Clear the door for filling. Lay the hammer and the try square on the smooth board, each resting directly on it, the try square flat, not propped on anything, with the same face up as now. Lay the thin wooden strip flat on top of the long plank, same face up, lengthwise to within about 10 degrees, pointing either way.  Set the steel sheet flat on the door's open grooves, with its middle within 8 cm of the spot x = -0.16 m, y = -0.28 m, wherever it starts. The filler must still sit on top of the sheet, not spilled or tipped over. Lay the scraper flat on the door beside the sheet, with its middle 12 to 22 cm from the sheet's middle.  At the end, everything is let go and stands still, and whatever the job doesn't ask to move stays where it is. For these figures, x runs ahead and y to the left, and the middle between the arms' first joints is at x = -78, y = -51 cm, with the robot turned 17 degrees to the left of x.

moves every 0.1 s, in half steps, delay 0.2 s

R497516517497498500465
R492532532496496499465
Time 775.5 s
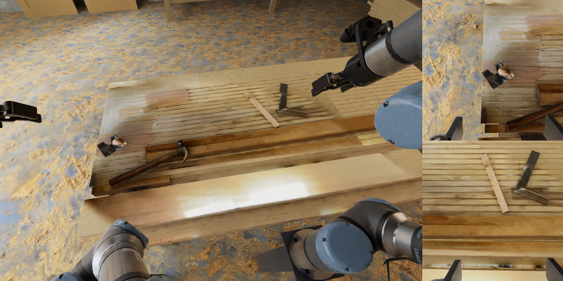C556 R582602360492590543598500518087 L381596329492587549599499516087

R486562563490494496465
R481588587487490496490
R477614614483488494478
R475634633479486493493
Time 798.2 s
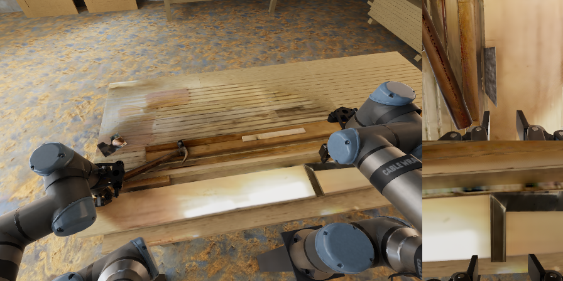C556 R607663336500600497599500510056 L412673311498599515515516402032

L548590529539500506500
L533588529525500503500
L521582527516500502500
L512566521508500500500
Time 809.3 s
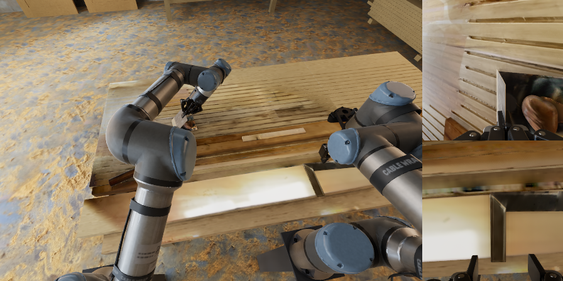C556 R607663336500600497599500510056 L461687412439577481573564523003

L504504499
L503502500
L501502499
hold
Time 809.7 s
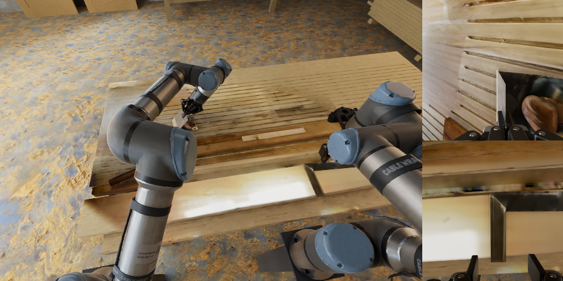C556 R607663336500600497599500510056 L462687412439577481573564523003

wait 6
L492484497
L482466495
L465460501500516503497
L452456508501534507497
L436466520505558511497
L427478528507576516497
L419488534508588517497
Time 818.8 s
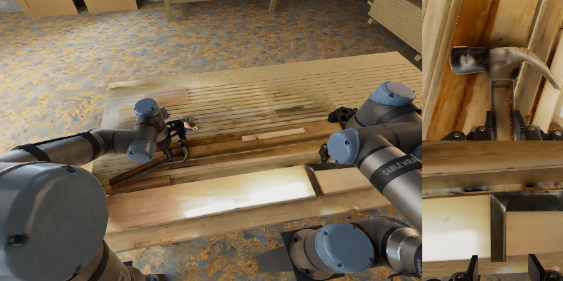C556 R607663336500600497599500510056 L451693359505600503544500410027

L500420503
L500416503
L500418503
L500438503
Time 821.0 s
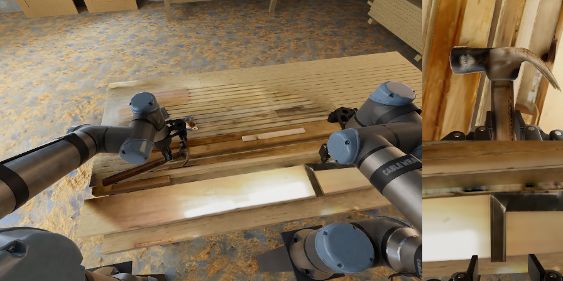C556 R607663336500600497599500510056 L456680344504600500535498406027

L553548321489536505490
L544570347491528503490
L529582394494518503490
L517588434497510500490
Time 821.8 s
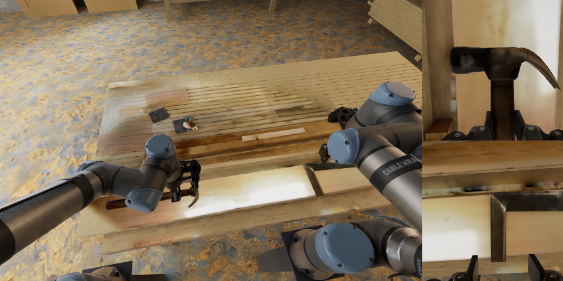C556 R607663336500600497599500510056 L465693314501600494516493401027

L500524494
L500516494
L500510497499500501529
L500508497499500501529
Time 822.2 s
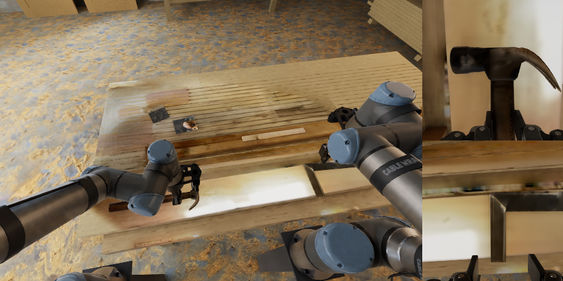C556 R607663336500600497599500510056 L465697314502600494516493401027

L500506497499500501529
L500504497499500501529
L500504497500500500525
L499502499500500500509
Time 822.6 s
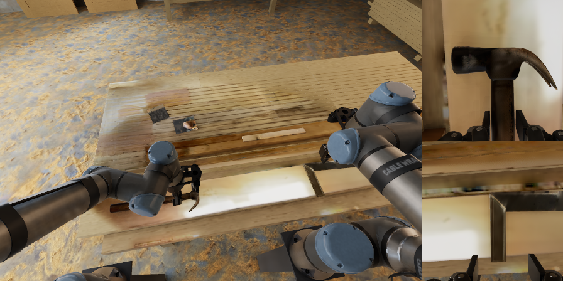C556 R607663336500600497599500510056 L465697314501600493516493401047

hold
hold
L499476499
L500452500
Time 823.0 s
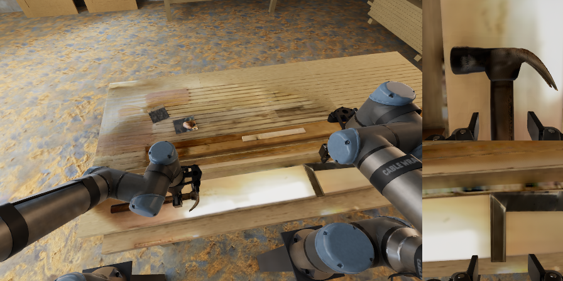C556 R607663336500600497599500510056 L465698313501600493516493401056

L500408500
L501370501
L501346501
L501332501
L500348500
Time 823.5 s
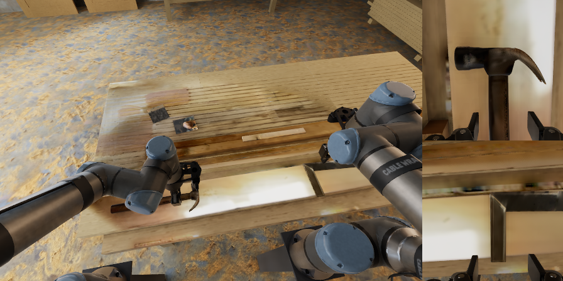C556 R607663336500600497599500510056 L465687313501600493516493402056

L500366500
L500406500
L500440500
L500466500
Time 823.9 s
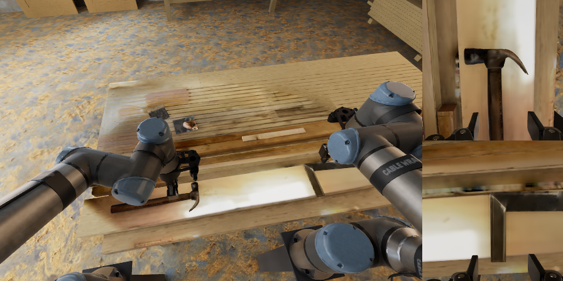C556 R607663336500600497599500510056 L465670314501600493516493402056

L500482500
L500490500
hold
hold
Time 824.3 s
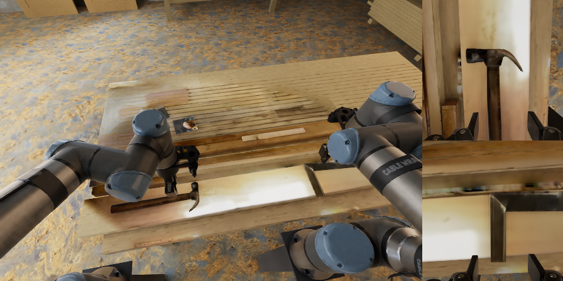C556 R607663336500600497599500510056 L465665313501600493516493401056

L500506500
L500506500
L500506500
L500506500
L500504500
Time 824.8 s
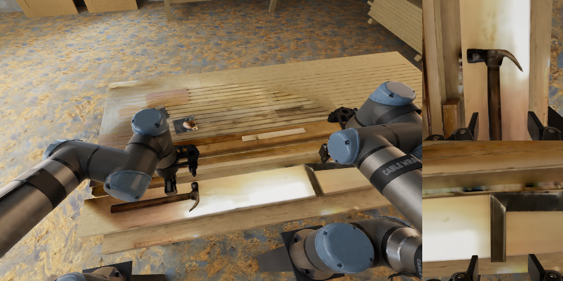C556 R607663336500600497599500510056 L465665314501600493516493401056

hold
hold
hold
hold
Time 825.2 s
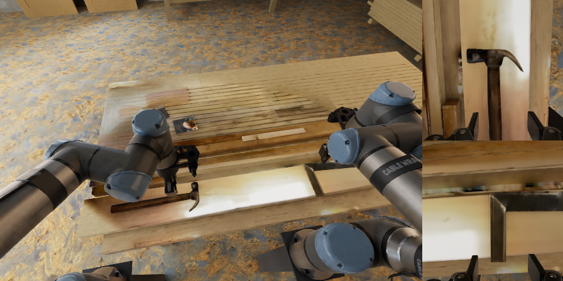C556 R607663336500600497599500510056 L465665314501600493516493401056

hold
hold
hold
hold
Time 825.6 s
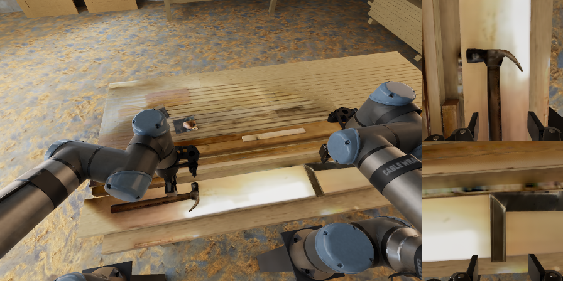C556 R607663336500600497599500510056 L465665314501600493516493401056

hold
hold
hold
hold
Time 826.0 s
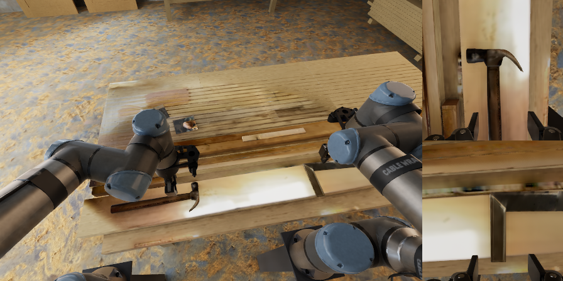C556 R607663336500600497599500510056 L465665314501600493516493401056

hold
hold
hold
hold
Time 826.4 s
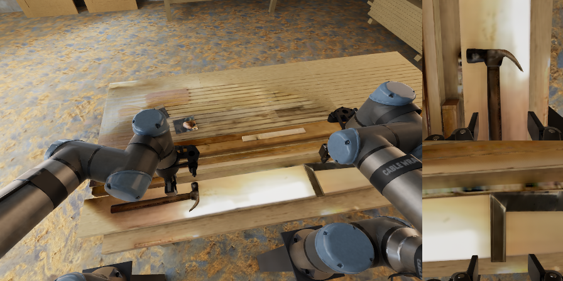C556 R607663336500600497599500510056 L465665314501600493516493401056

done
